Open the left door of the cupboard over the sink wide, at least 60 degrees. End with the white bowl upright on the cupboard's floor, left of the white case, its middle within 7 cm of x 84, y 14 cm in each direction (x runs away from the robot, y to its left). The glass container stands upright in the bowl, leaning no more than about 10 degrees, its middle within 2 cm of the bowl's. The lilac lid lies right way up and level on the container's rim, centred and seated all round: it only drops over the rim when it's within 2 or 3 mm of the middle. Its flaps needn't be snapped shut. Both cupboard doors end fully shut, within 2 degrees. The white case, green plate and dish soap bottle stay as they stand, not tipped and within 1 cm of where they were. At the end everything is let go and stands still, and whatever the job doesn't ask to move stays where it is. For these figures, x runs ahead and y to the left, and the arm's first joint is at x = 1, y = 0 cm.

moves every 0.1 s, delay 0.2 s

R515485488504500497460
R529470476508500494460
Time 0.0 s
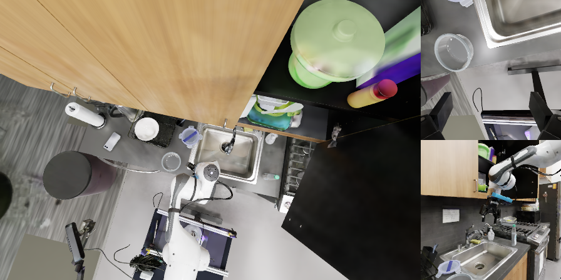C579 R482765251474597504585525453089e473677133

R543456464511499491460
R550447454514499489460
R550445446514498489460
R548447443514498489460
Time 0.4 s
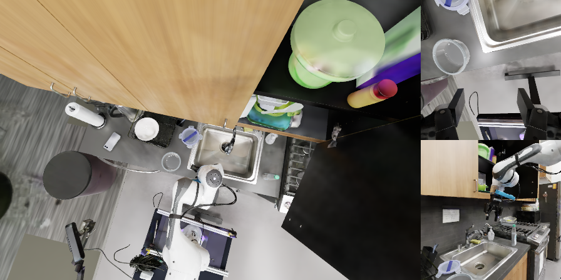C579 R490758248479597510586524454060e472678126

R547449443513498489460
R546452444513498488465
R546453446512498488475
R546454447512498488486
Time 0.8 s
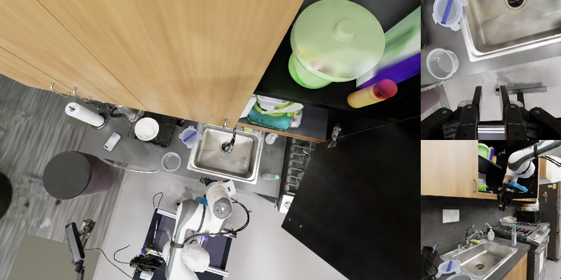C579 R505741236489596525588521458020e467682109

R546454448512498488500
R546454448512498489500
R546453449512498489500
R547452450512498488500
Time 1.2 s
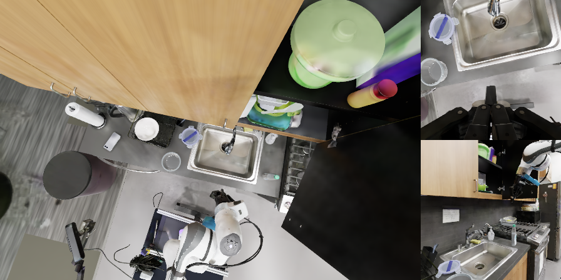C579 R518728225498593537590518460000e463688097

R548450451511498488500
R548449452511498488500
R549449453511498488500
R550449454511498488500
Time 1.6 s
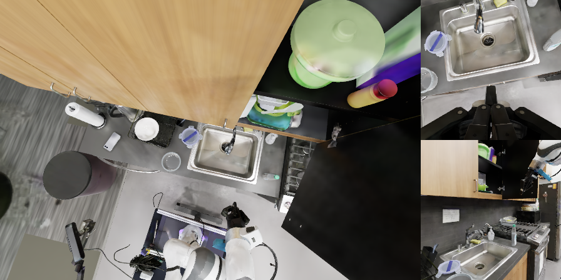C579 R532714212507587549592514463000e460695088

R551449455511499488500
R551448455512499487500
R553449457512499487500
R554450457512499487500
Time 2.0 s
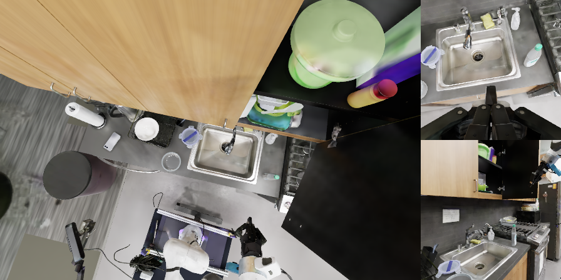C579 R548697198515577562593509465000e460699083

R551459463509497489500
R547468469506495492500
R544474475504493494500
R535481483502494496500
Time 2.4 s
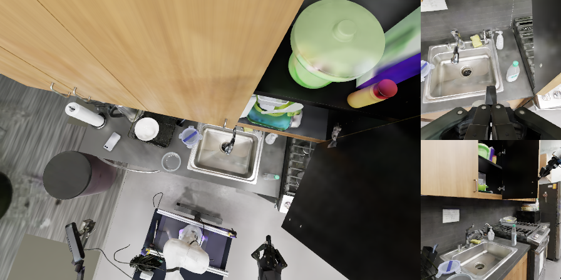C579 R563684186523567571594504466000e463701080

R536486483499493497500
R538489482497492498500
R543489478496491498500
R537491482496492498500
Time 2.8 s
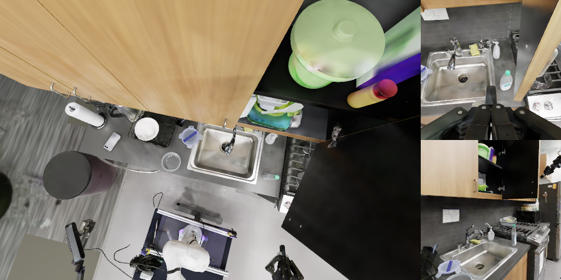C579 R573679180520562576596503472000e471701079

R538490483497492499500
R540490483497491499500
R544489481497490499500
R537489485497492498500
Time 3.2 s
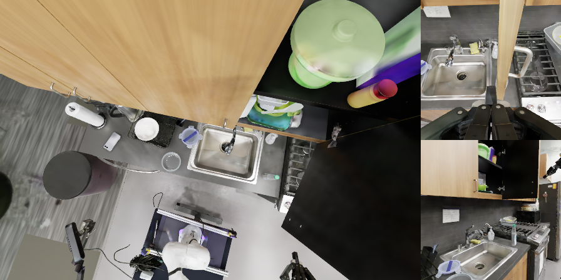C579 R584678175515562577598502479000e481700081

R532489503497490498500
R528489519497489498500
R521490521497490498500
R516491531497491498500
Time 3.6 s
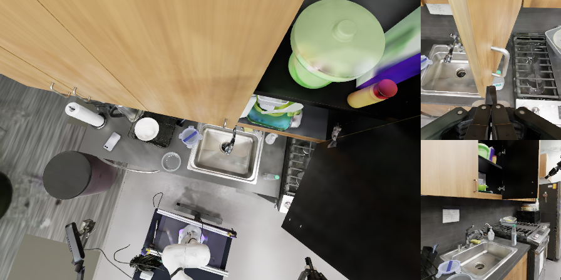C579 R595677173509562578599502487000e493698086

R509492536497492498500
R505493529497493499500
R498495523497495499500
R493495518498497499500
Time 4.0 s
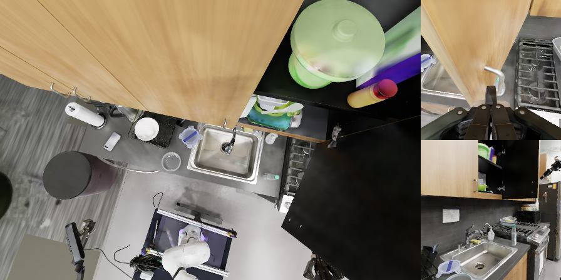C579 R599676181503562578600502495000e502697092

R486496514498499498500
R482496513499501498500
R473498518
R465500523499504500500
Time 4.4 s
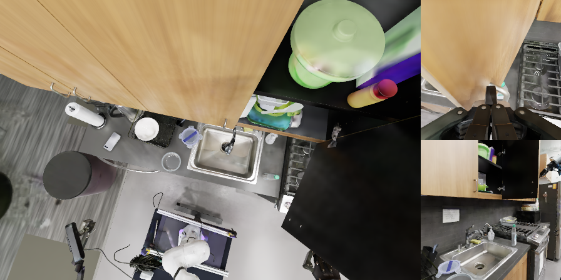C579 R598675189500563577600502499000e505695096

R468501522499504500500
R466502525500504500500
R466503527500505500500
R464504529501505501500
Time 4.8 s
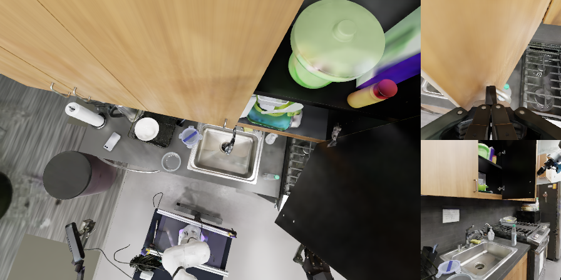C579 R589673195502564576600500498000e498694095

R470504523501504501500
R469504525501504501500
R469503526502504501500
R465502529502505500500
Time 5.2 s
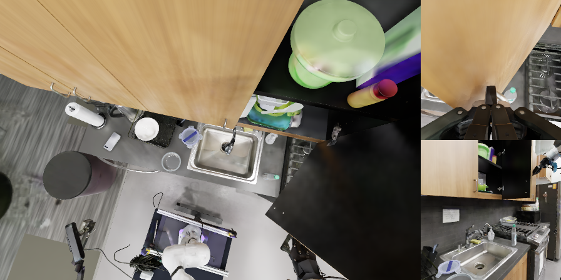C579 R580674203505565576600500494000e492692094

R471502523502504500500
R470502525502504500500
R470502527502505500500
R469502531502505501500
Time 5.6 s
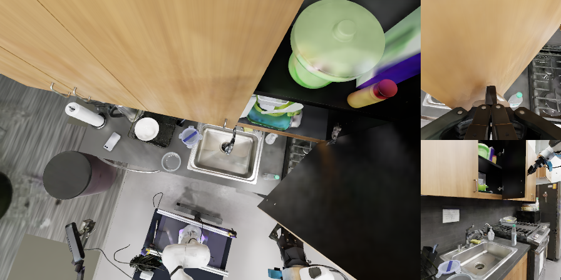C579 R571674212507565575600500491000e487691093

R475502525501504500500
R475502528501504500500
R477502531501505500500
R477502535501506500500
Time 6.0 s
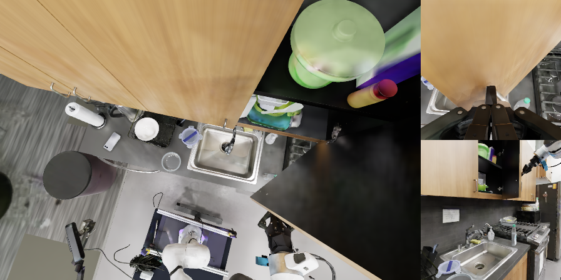C579 R562674221509565576599500488000e484690094

R484503529500506500500
R485503532500506500500
R486503535500506500500
R485502540500506500500
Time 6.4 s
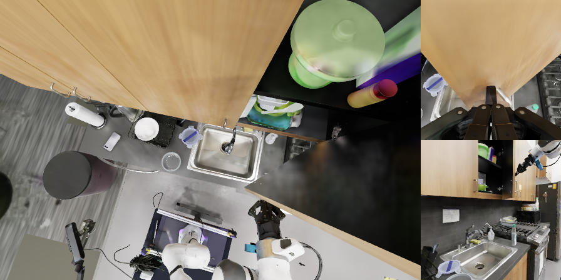C579 R555674229511564576599501486000e482689095

R489502532500505499500
R489502536499505499500
R491501538500506499500
R490500542500507500500
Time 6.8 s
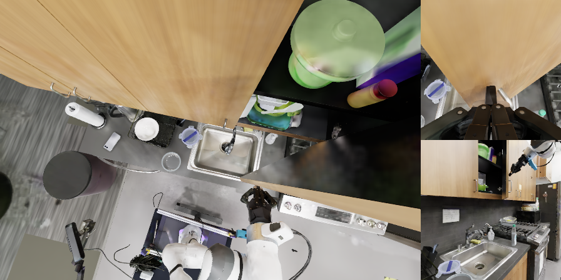C579 R548674241513564576598501482000e481686101

R494500535500506500500
R495499538500506499500
R498497540500506499500
R498495545500506499500
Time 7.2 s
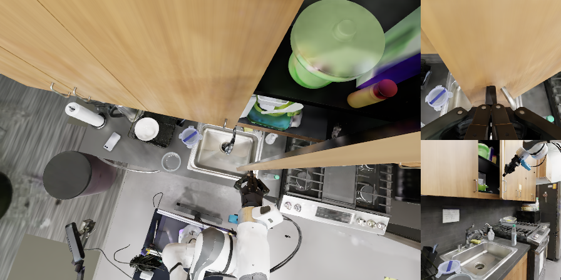C579 R543675251516564575598501478000e480683107

R500495537500506499500
R502495541499506499500
R503495544500506499500
R504494548500506498500
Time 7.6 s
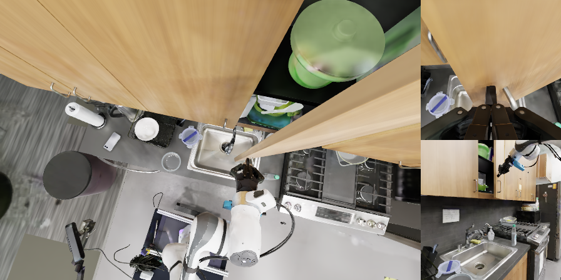C579 R540676262518564575597502475000e480680115

R505494540500506498500
R506494543500506498500
R508494545500507498500
R509493547500507498500
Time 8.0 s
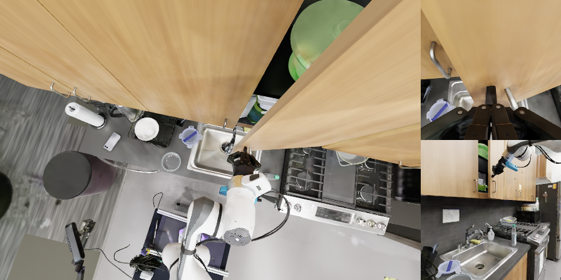C579 R538676274520564574596502472000e480678124

R511493548500507498500
R511493545500506498500
R512493538500506498500
R512493532500505498500
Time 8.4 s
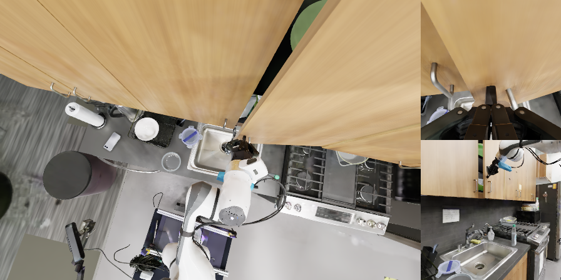C579 R538676284523565573595502469000e480677134

R512493526500504498500
R511493521500503498500
R509493515
R508494513
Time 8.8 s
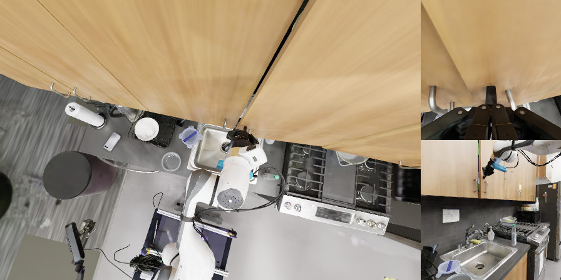C579 R539676294525565572594502466000e480677144

R507494511
R506495511
R506496511
R506496512
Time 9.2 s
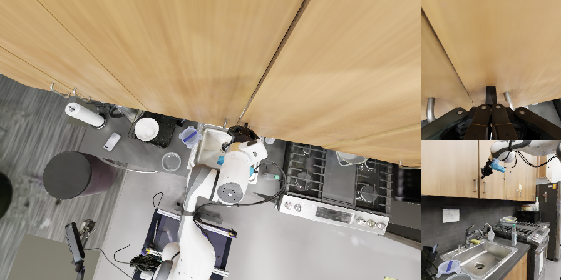C579 R540675298527564572594500465000e481678148

R506497510
R505497508
R504497505
R503497503
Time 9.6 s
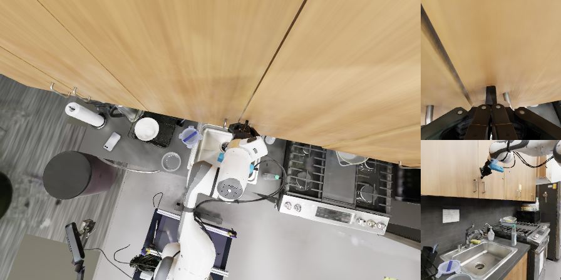C579 R541675301528564572594500465000e481678151

R503497502
R503497501
R502498501
R501499501
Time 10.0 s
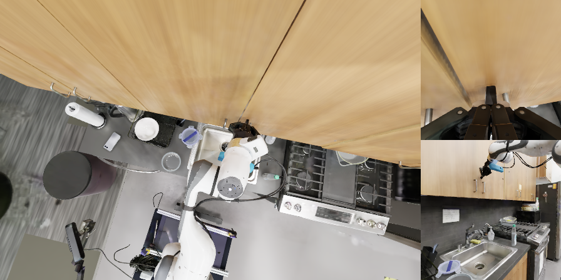C579 R541675301528564572593500464000e481679152

hold
hold
hold
R490501489499504501540
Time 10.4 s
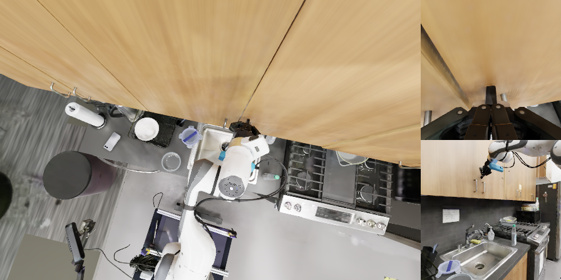C579 R542674302528564571593500464000e481679153

R480502477497508502540
R471502465495512502540
R475502467496509501532
R470510470496510502523
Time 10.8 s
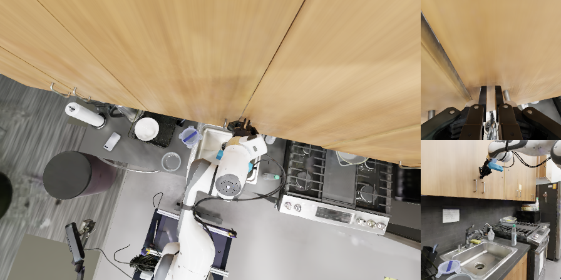C579 R541674301529565570592501461013e481679153

R467520476496511502513
R462528480495513502500
R469524485496509501500
R470526487496510501500
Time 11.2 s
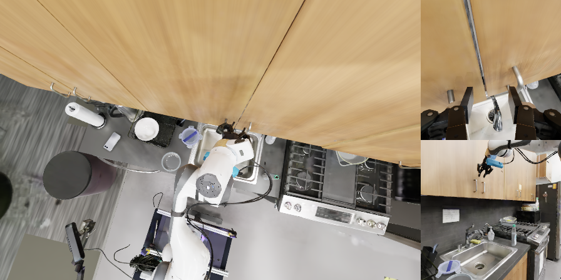C579 R532675296534569564587502451046e479678148

R471527488495511501500
R468529489495513501500
R474523491496510500500
R486522499497507499500
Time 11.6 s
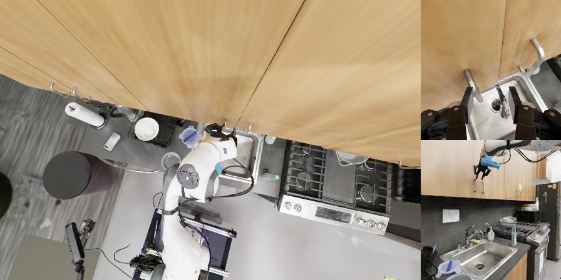C579 R521683295539574556581502441046e477677147

R499521505498504499500
R505521509499503498500
R505516507499502498500
R507511507500501497500
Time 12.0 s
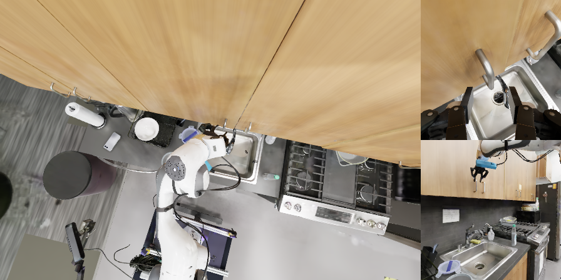C579 R515689295541576550576502435046e476678149

R508506507501500497500
R509503507502500497500
R509502509502500497500
R508502510502499497500
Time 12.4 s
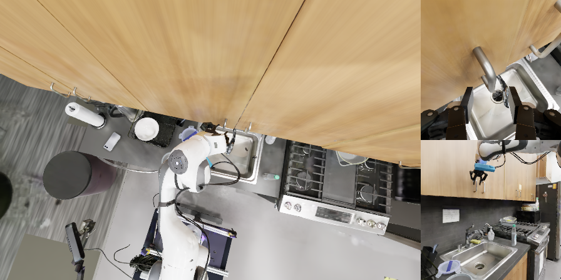C579 R517693297541578548575501434046e476678151

R508501511502499497500
R508501511502499497500
R507500509502499497500
R505499507502499497500
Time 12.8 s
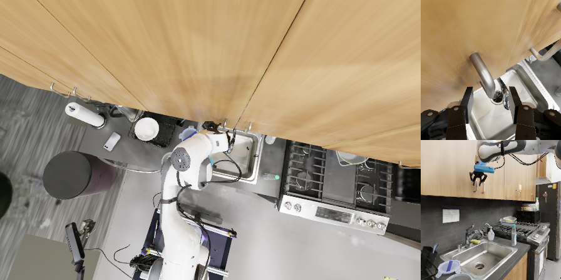C579 R518695298542578547575501433046e476678153

R503497505503498497500
R502497504503498497460
R502496503502498497460
R502497502502499497460
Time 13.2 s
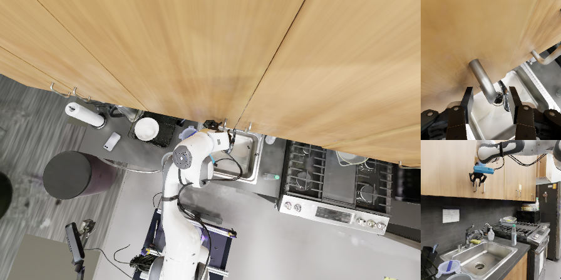C579 R519695300542577548574501433044e477679154

R502499501501499497468
R500500500501499498478
R498502500500499499489
R498502500500499499489
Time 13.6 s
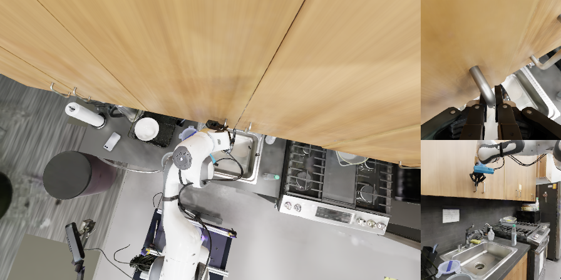C579 R520694301543576549575501433011e477679154

R498502500500499499489
R498502500
R498502500
R498502500
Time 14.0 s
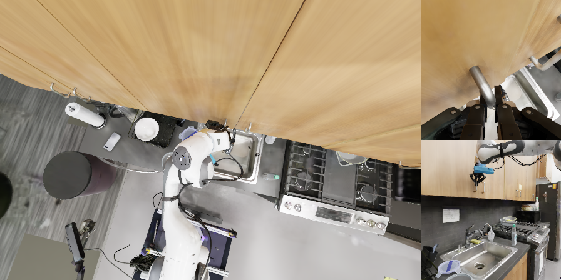C579 R521694301544576549575500434011e477679154

R498502500
R498502499
R498502499
R498502499
R498502499
R498502499
R498502499
R498502499
R498502499
R498502499
R498502499
R498502499
R498502499
R498502499
R494502489499503502490
R490502478499506502490
R485502465499510502490
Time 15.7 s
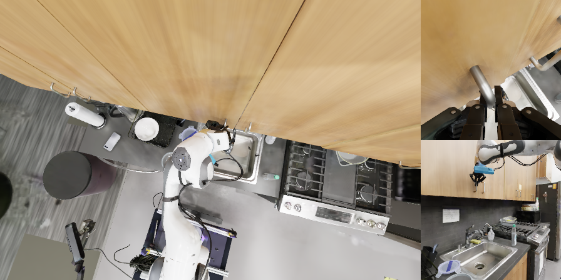C579 R520694301544575550575500434011e476678153

R480502454498514502490
R476502447498516502490
R472502445499517501490
R470502447499516501490
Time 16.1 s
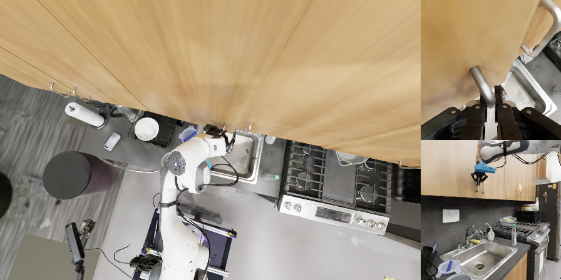C579 R518694293547576546570500429011e475678148

R469502449500516501490
R475502463500512500490
R474502466500512500490
R473501467500513500490
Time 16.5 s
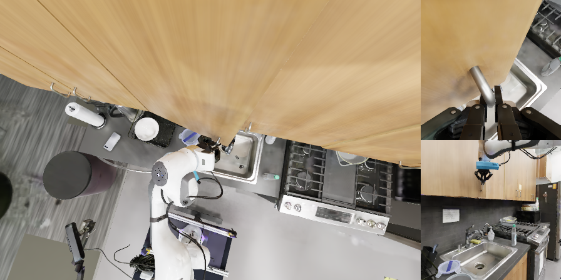C579 R511694279552576538559500419011e473677138

R470501464500514500490
R475501473500511500490
R473501473500511500490
R470501473500512500490
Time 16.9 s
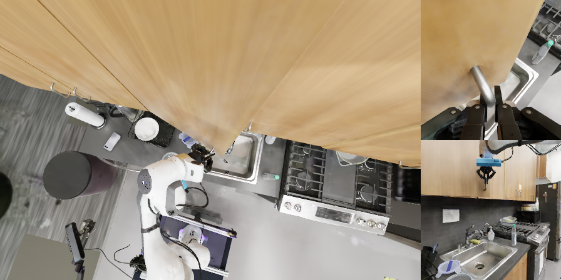C579 R505694268556577532549500413011e471677132

R467501470500514500490
R473501477500511500490
R470501478501508500490
R469501478501505500490
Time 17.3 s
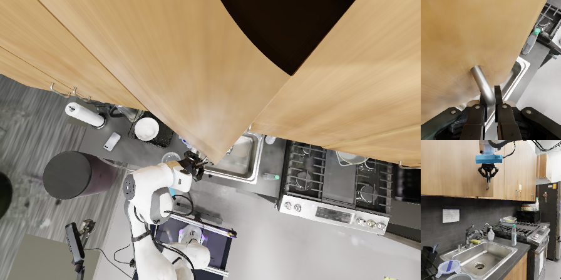C579 R498694260559577526541500409011e469677128

R464501476501504500490
R470501481501503501490
R467501481
R464501481
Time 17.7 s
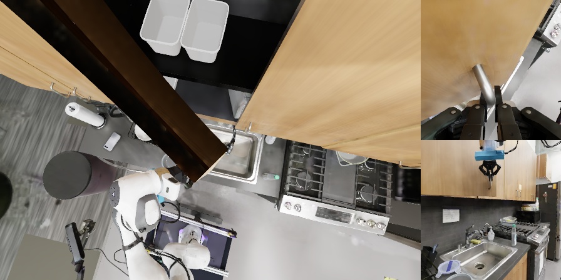C579 R489694251561576523535499407011e467678123

R460501479
R467501484
R464501484
R462500485
